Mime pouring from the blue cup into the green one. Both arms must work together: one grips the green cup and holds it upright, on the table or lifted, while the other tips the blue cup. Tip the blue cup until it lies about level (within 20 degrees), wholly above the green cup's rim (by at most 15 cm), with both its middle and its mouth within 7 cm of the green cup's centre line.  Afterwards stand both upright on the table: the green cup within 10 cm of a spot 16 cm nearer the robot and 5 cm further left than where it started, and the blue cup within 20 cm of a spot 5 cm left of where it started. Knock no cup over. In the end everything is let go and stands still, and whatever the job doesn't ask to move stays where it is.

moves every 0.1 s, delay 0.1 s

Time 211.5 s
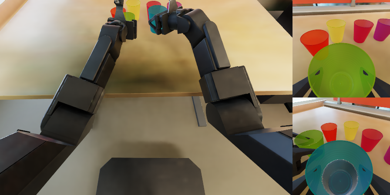C559 R507569392438535570575501566067e568580293 L481581395528535590596499471066e434584285

R458470488501490500500 L481508453501524501500
R457472487501490500500e488483516 L477513457500522502500
R457478488501491499500e490483515 L481519463499518501500
R460485489502491497500 L483520469499515502500
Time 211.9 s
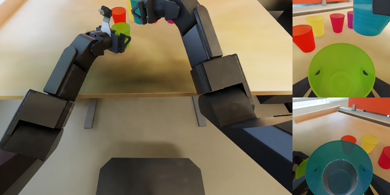C559 R489556387428533561565499576067e562574299 L477583377559533574578500438066e415583275

R462494489506490495500 L488522479498510501500
R463502490509490491500 L488522489497504501500
R471510494514490485500 L492521494497501500500
R475508495519489483500e510476516 L494520495497500500500
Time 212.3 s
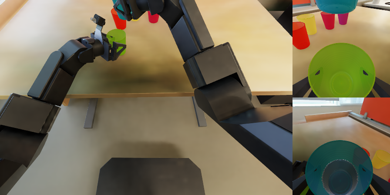C559 R476553384424532556553482583067e560568303 L475585374564532570573501432066e410581272

R485507498524489480500e519470518 L494518496497499501500
R498510501529489475500 L494515497497499501500
R508511504530489475500 L494513497497499501500
R508508504531488475500 L494513497497499501500
